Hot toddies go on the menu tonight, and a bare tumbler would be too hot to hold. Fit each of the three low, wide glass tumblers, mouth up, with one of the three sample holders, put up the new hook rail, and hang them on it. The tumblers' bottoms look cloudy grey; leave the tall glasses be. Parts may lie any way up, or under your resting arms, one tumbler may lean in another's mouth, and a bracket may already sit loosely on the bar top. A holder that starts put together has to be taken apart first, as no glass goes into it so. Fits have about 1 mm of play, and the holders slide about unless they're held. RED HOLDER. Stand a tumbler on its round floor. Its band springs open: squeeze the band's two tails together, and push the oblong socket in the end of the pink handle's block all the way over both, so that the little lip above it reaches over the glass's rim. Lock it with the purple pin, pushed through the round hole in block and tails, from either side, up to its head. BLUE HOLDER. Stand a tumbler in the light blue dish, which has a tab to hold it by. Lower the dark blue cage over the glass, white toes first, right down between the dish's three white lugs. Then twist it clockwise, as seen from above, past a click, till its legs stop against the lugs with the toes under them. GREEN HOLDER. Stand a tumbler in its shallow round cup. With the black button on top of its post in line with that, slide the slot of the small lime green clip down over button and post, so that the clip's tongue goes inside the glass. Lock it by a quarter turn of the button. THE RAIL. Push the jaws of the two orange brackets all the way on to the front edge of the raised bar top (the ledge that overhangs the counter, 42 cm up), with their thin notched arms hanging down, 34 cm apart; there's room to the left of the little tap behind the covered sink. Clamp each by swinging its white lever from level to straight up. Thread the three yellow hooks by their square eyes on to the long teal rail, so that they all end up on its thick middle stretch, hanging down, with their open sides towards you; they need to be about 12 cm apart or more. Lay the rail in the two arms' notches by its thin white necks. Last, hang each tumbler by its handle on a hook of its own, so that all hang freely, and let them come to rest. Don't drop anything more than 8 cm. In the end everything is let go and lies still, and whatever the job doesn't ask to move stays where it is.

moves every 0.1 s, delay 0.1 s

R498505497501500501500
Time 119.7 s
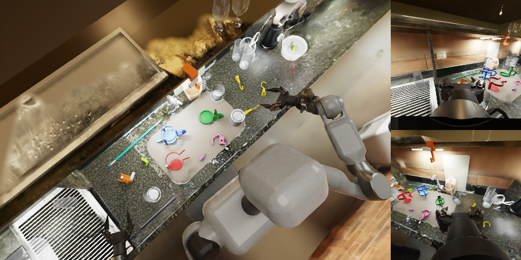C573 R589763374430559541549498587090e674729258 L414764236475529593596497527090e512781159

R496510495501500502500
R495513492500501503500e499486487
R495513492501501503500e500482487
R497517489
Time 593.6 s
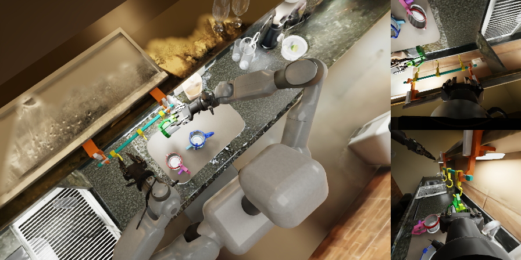C573 R470762340415542469465499594049e600665351 L431718291436552557425477438033e429697175

R511496504 L508509504497499497500
R511496504 L508509505498499497500
R511496504 L509510505498500497500
R510496504 L508509505497500497500
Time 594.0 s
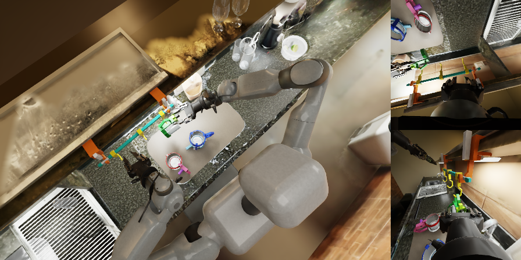C573 R473760341415542469465499594049e604665350 L434722292438557555425478438033e429690179

R511496504 L509510505497499497500e504475510
R509497504 L507507504498499498500e506474507
R509497504 L506507503498499498500
R510497504 L507509504498499497500
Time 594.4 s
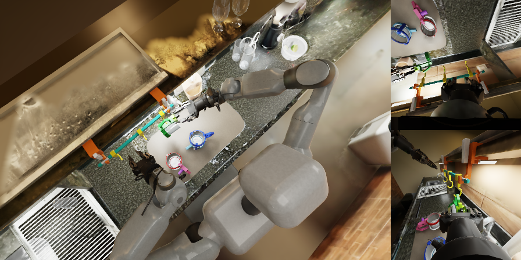C573 R477758342415542469465499594049e609664349 L438726294440561552425479438033e430682183

R511496504 L509510506497499496500
R511496504e517503497 L509510506497499496500e508474510
R510496504e517504497 L509509506498500497500e511471507
R510495504 L507508504498499498500
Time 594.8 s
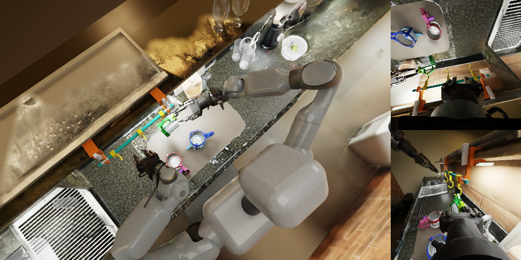C573 R481757344415542469465499594049e613664347 L442731296443566549424481438033e431675188

R510495505 L508509504497499497500
R509496505 L507507504498499497500
R510498504500501499500 L507508505498499497500e512476507
R512499503501501498500 L509509506498500497500e516471508
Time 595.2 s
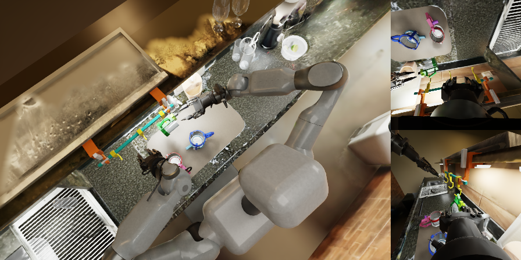C573 R484755345415543469466499594049e618664346 L446735298447571546423482438033e434668192

R513499502501500498500 L506507504498499498500
R513498503500500498500 L507509504498499497500
R513499504500500497500 L509510506498499497500
R513498503 L510510506497499497500e513478514
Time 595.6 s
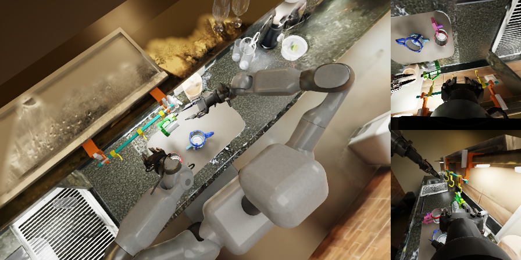C573 R489755346417546469465500594049e622664343 L449739299448574543424483438033e438660196

R512498503501500498500e514501494 L510510506497500496500e516477512
R511499503 L504505504
R511498503501500498500 L505506504499499498500
R513501502501500497500 L509509505498499497500
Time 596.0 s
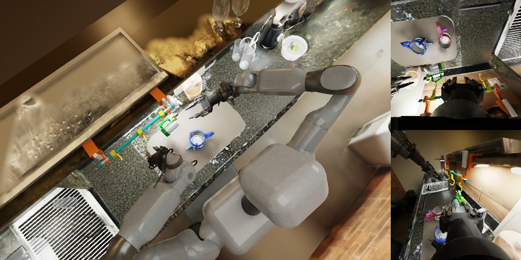C573 R494754346418549470465499594049e626663341 L453742301452577541423485438033e441654202

R513500502501500497500 L510510506497499496500e509487516
R514500502501501497500 L509510506497499496500e510487515
R514500502501501497500e515503493 L507508506498499498500
R514500502501500497500e516505494 L508509506498499497500
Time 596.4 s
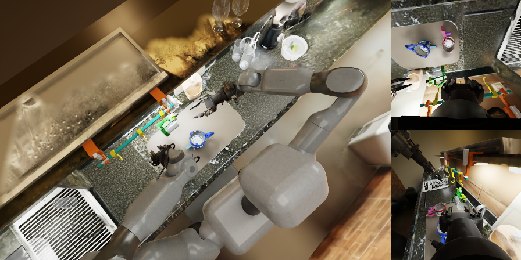C573 R500754347421554471465499594049e629662338 L457746303455581537423486438033e444651207

R513499502501500497500 L510510506498499496500
R511499502 L508507506499499497500
R512500501501500498500e513506495 L508507505498500498500
R513501502501500497500e515508495 L509509506498500497500
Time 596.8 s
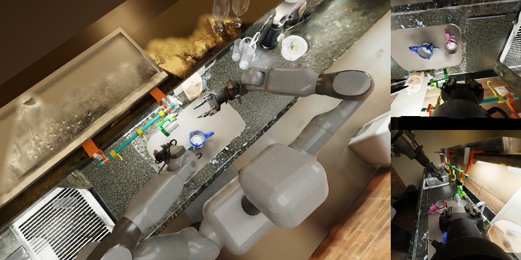C573 R505755348423557472465499594049e634663335 L461750304458584534423487437033e444651213

R513499502501500497500 L510510506498499496500
R513499502501500497500 L509510506498499497500e504497515
R514500502501500497500e514507494 L509509507498500497500e504497516
R514500502501500497500e516511495 L509510506497499497500
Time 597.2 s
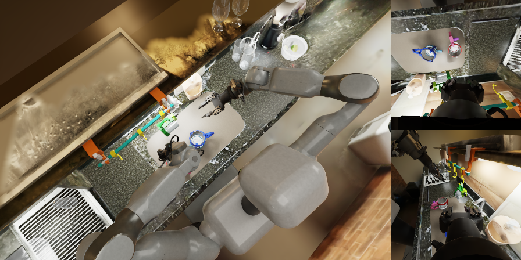C573 R510755348426562472464499593049e639664333 L465754306462587531423489437033e445650219

R512498501501500498500 L509510506497499496500
R510499501 L508508506498500497500
R511500501501500497500e512509496 L508508505499500497500
R513501502501500496500e514512497 L510509505498499497500
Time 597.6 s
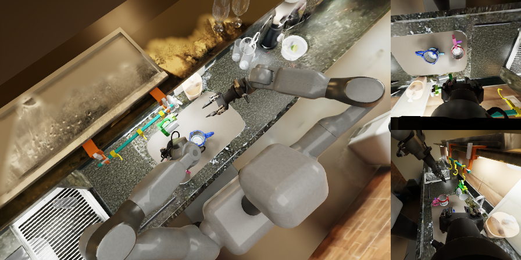C573 R515755349429565473464499593049e643666331 L468758308466590528423490437033e445651225

R511497501501500498500 L510510506498499497500
R512498501501500498500 L509509507498499497500
R514500501501500497500 L510510506497499496500
R514501502501500497500e512511496 L510509507498500496500e496509515
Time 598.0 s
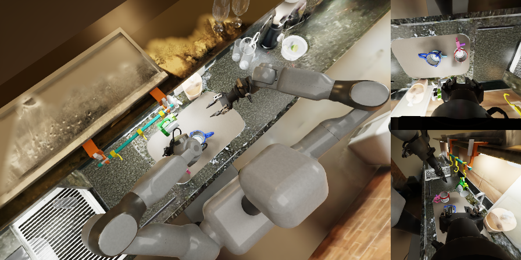C573 R520754349431568474464499593049e647669328 L472762309470592524423492436033e445652230

R514501502501500496500e514515497 L510510506498500497500e496509514
R509498501 L508508504498499498500
R504498501 L508508505498499497500
R502500501 L508509506498499497500
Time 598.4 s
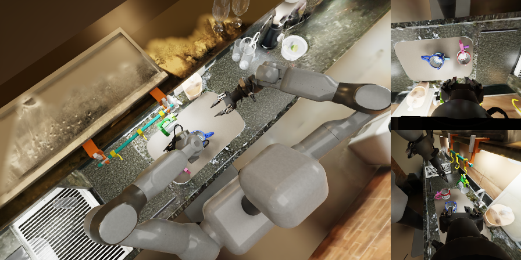C573 R524754349434571474463500593049e651672327 L476766311474594521423493436033e445654235

Re507515504 L510510506498500497500
Re508519505 L511510506498500496500
R498498499 L510510506497499496500
R499499500 L510510506497499497500
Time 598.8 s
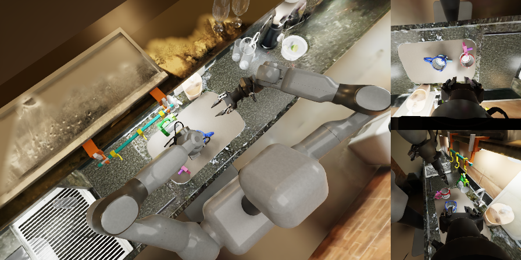C573 R525754350434571474463500593049e652676328 L480770313479596517424494436033e444657240

L510509507498499497500e496512514
Re506519505 L508508506499500497500e494513510
Re508522506 L508508505498500497500
R497497499 L509509505498499497500
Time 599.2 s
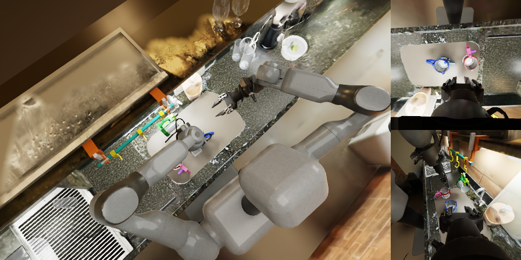C573 R525755349434571474464500593049e653678328 L483773315482597514424496435033e444661245

L510510506498499496500
L510510506498499496500
Re504515504 L510510507497499497500e496516513
Re505516504 L511510506497500497500e495518514
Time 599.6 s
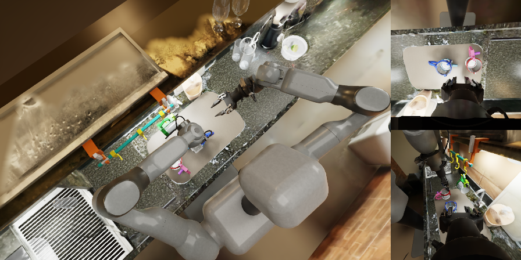C573 R525755350434571475464500593049e654680329 L487778316487599510425497435033e443664250

R498499500 L510510506498500496500
R500500500 L508508505498500497500
L508507505498499497500
L508507505
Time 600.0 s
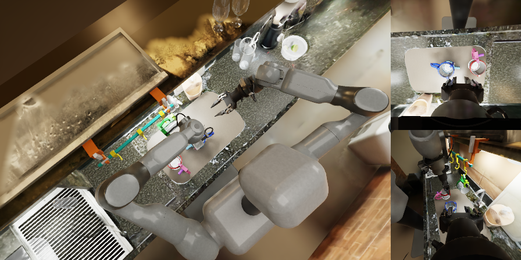C573 R524754349434570474464500593049e655683329 L491781318491599507425498434033e442670254

L507507505499500498500e497514508
Re502509502 L507506504499500498500e495515507
Re502509502 L506505504499499498500
L504504504499499498500
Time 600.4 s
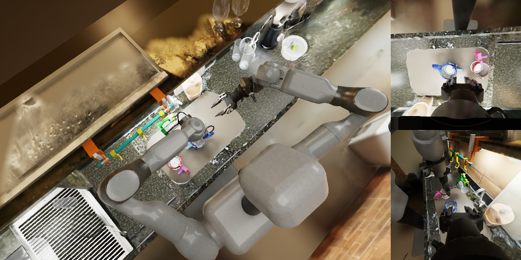C573 R524754349434571474464500593049e656685330 L494784319494600505425499434033e441673257

L504504503
L504504503499500498500
L505504502
L504504503499499499500
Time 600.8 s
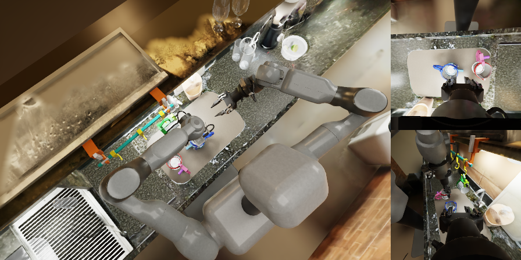C573 R524754349434571474464500593049e656685330 L495785320496600504425500434033e441676258

L504504503e498510505
L503503503499500499500e497511504
L504503502
L503503503499499498500
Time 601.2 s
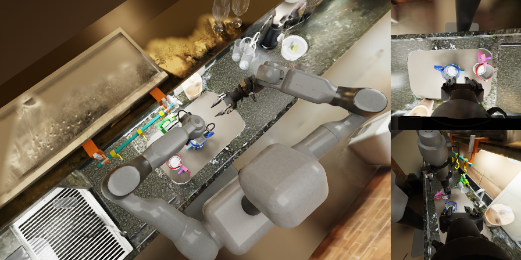C573 R524754349434571474464500593049e656686330 L496786321497600503425500434033e441678260

L504504502
L504503503
L504503503499500499500
L503503503
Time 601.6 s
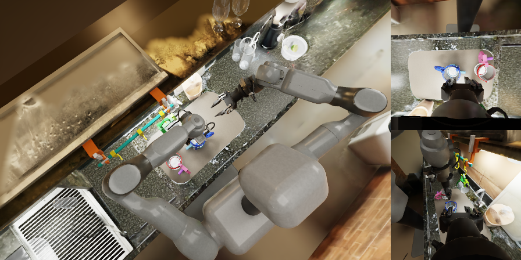C573 R524754349434571474464500593049e656686330 L498788321499600501426500433033e441679261

L502502502
L502501501
Le498504500
Le498504499
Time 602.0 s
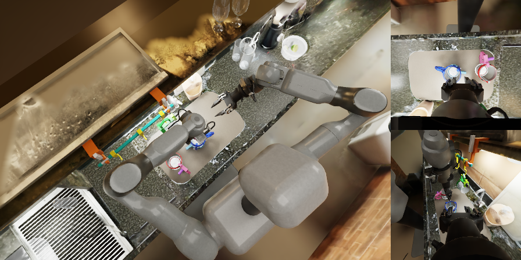C573 R524754349434571474464500593049e656686330 L498788322499600501426500433033e441680262

hold
hold
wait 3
L499504498
L498508497499500499500
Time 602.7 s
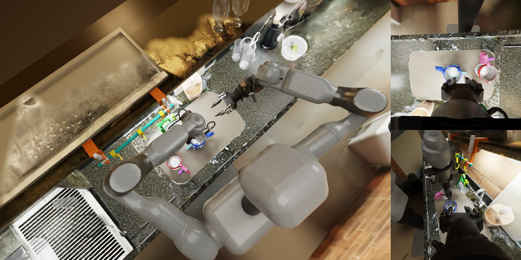C573 R524754349434571474464500593049e656686330 L498789322499600501426500433033e441682262

L500515496
L501518498
L501516499
L501513499e496516502
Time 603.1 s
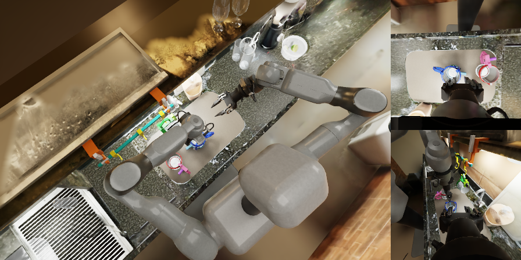C573 R524754349434571474464500593049e656686330 L498794321500600500426500433033e440685263

L501511500e495516501
L502509499
L501506500
L501506500
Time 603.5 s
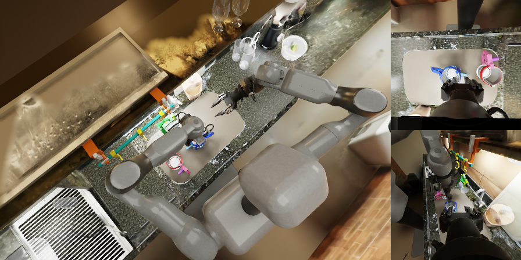C573 R524754349434571474464500593049e656686330 L498798321500600500426500433033e439689264

L501506500
L501506499
L501506500e497510500
L501504500e497510500
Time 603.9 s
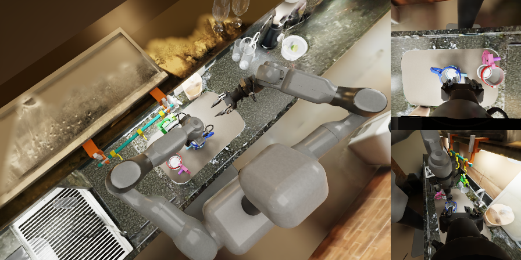C573 R524754349434571474464500593049e656686330 L498800321500600500426500433033e439690264

L501502499
hold
hold
hold
L501500500500500500467
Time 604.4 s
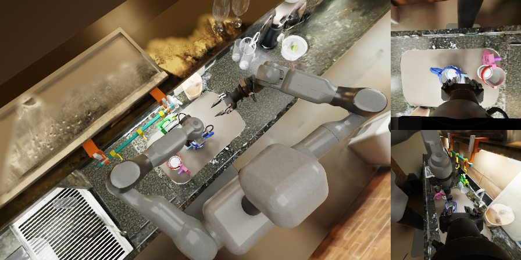C573 R524754349434571474464500593049e656686330 L498801321500600500426500433033e439692264

L501500500500500500467
L501500499500501500479
L500500499500500500491
L500500500500500500491
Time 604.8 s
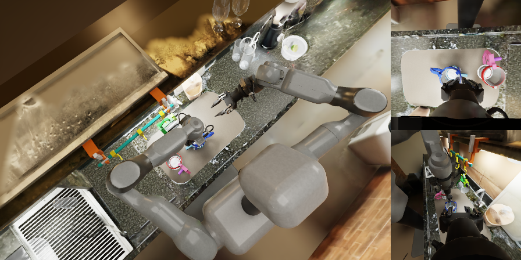C573 R524754349434571474464500593049e656686330 L498800321500600500426500433010e438692263

L500500500500500500491
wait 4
L501486498501500499491
L503471496502499498491
L509458490507495495491
L516454484512492491491
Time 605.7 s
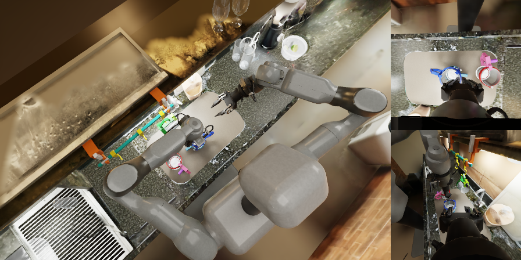C573 R524754349434571474464500593049e656686330 L499792319504600504429505430010e435689256

L517456478513492489491
L515459477513492489491e475505446
L506466478513491490491e476513440
L500472479513492489491
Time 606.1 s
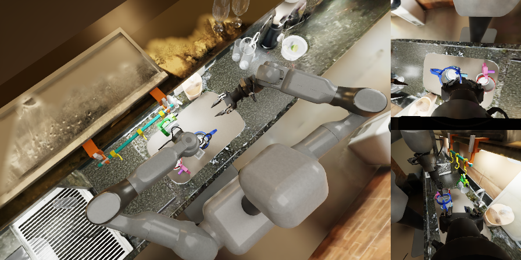C573 R524754349434571474464500593049e656686330 L503776309517596522442528423010e426689234

L489481480513492489491
L480486481513491490491
L474493482512491490491
L472497483512492490491e509538412
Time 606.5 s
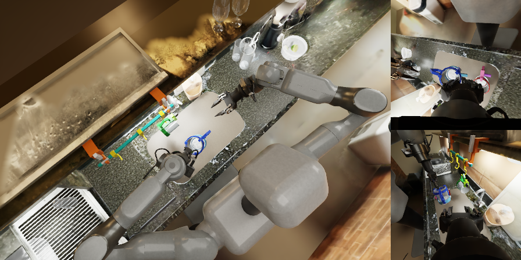C573 R524754349434571474464500593049e656686330 L495770302527587541458549424010e422699203

L480499489508494493491e511529440
L481498490508493493491
L475496489511493492491
L477498490507493494491
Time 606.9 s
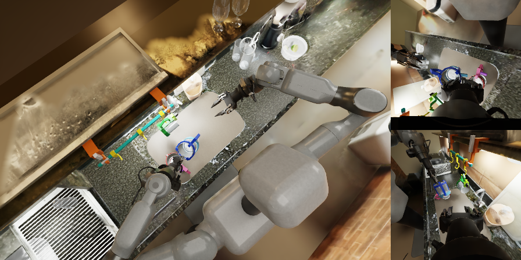C573 R524754349434571474464500593049e656686330 L485770296531577555472563428010e429709175

L479498490507494493491
L474496488511493491491
L475499490508492493491
L475500494508492493491
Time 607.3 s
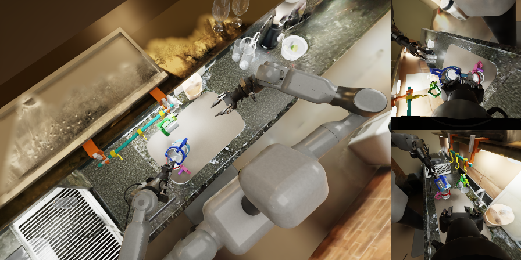C573 R524754349434571474464500593049e656686330 L475770291532568566485572432010e442715154

L472499495511492491491
L464504498512489489491
L466506504512489489491e514492488
L472508509511490490491e500490499
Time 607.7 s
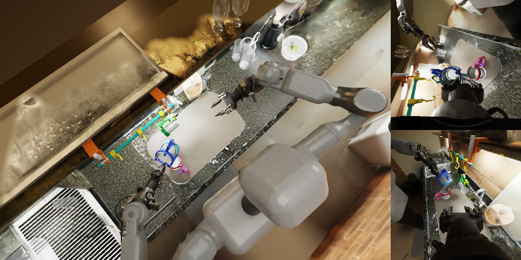C573 R524754349434571474464500593049e656686330 L464771291532551580504584445010e451716145

L477508511509492492491
L483506511507494493491
L490502507504497496491
L492501506504497497491
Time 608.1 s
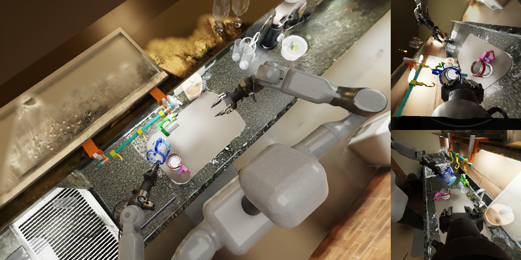C573 R524754349434571474464500593049e656686330 L457775294529541587517587454010e449714147

L492500508505497497491
L492501508504497497491
L492500507504498497491
L494498506504498498491
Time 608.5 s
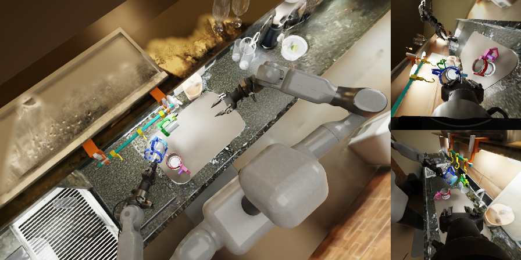C573 R524754349434571474464500593049e656686330 L454776297527535590522588459010e447714149

L495499505503498498491
L497498505503499498491
L496497505503499499491
L496497505503499499491
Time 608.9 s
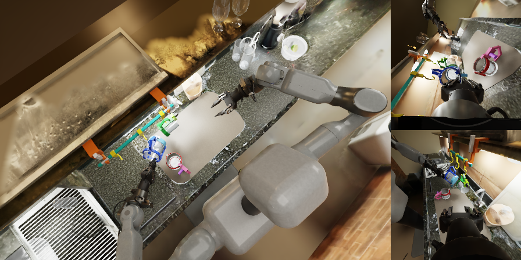C573 R524754349434571474464500593049e656686330 L453777298526532591525589462010e445713150

L496497505503499499491
L497497504
L499496503
L500495503
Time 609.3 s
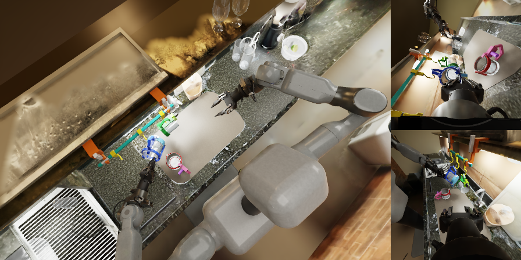C573 R524754349434571474464500593049e656686330 L452778299525531592526589463010e444713151

L500494503
L500494503
L500494502
L500495502
L500496501
L501497501
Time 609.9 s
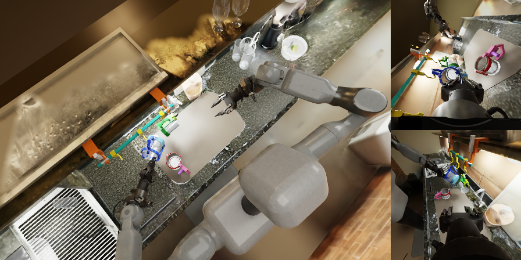C573 R524754349434571474464500593049e656686330 L452777299525530592526590464010e444713151

hold
hold
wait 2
L490500507501500501491
L483499512502501502491
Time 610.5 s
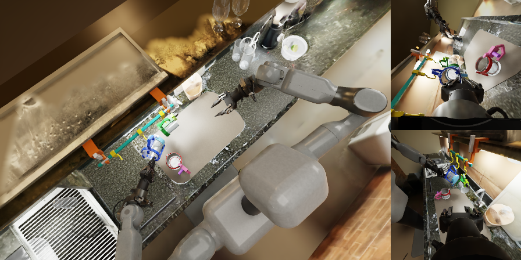C573 R524754349434571474464500593049e656686330 L451776300525529592526590465010e443714152

L480500511502501502491
L484505508
L488509506
L491510505
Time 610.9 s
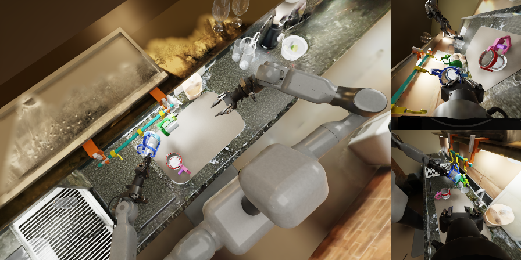C573 R524754349434571474464500593049e656686330 L445776305526527593524591467010e440714157

L493509503
L496508501
L497508499
L498509499
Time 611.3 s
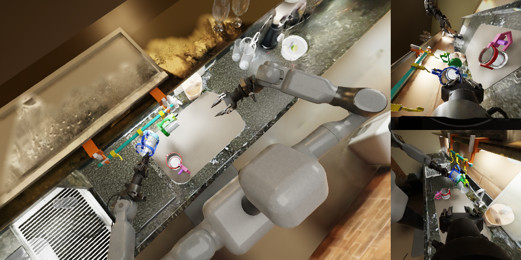C573 R524754349434571474464500593049e656686330 L444779305526527593524591467010e437714159

L498509499
L499508499
L498508500
L499507500
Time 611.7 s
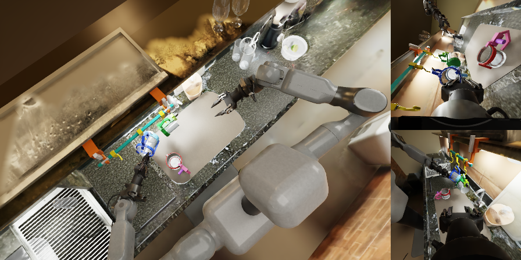C573 R524754349434571474464500593049e656686330 L444780306526527593524591467010e437714160

L498505499
L498505498
L499505498
L499505498
L498505498
L499505498
L499504499
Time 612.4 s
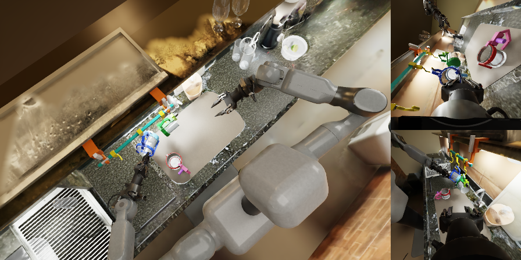C573 R524754349434571474464500593049e656686330 L443781306526526593524591467010e436714161

L500504499
L500503499
L500503499
L500503499
L500503499
L500503499
L499502499
L499502499
L500502499
L500502499
L500502499
L500502499
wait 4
L500502499500500501516
L500502499500500501516
L501500500500500500513
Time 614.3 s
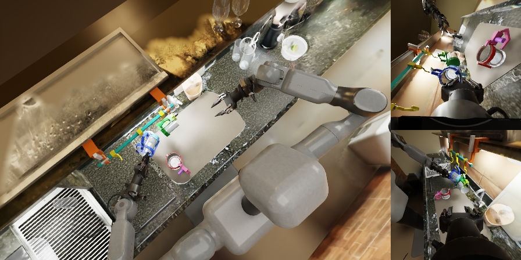C573 R524754349434571474464500593049e656686330 L443783305526528592524591466022e436714161

L500494502
L500493503
L500494502
L501496501
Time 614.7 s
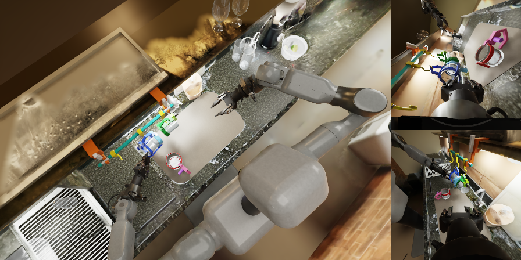C573 R524754349434571474464500593049e656686330 L443782305525528593524591466025e436714161

L501497501
L501498501
L497495488
L494492475
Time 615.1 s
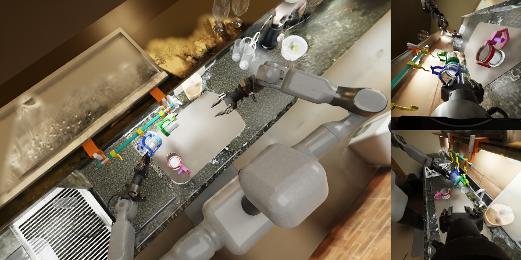C573 R524754349434571474464500593049e656686330 L443781304526527593524591467025e439714158

L490492469
L491492470
L497487478494502504500
L503482484488505508500
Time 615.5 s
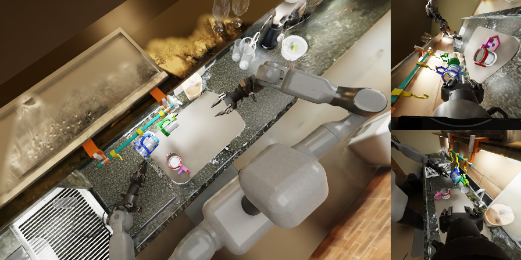C573 R524754349434571474464500593049e656686330 L440779291526532591522590462025e446714149

L510474495488508510500
L511478500488509511500
L514482503487509511500
L514486503486508511500
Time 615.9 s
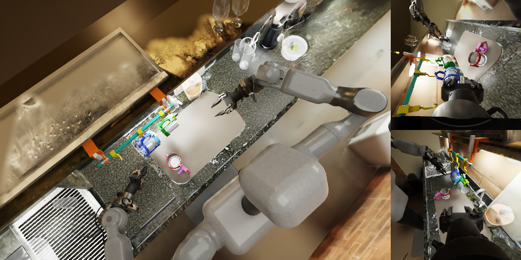C573 R524754349434571474464500593049e656686330 L444771290530554579503582443025e449714147

L516490503487509511500
L517494502487509511500
L517497502486509511500
L518498502486509511500
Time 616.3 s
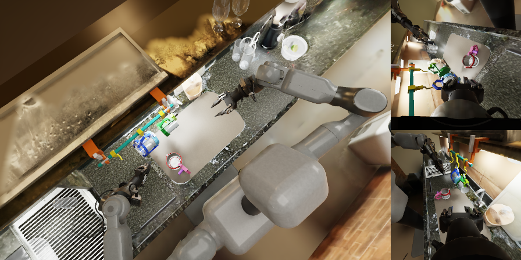C573 R524754349434571474464500593049e656686330 L451769290529573562483567428025e441714156

L518499502486508511500
L518499502486508510500
L518501502486509510500
L516503502486509511500e474499550
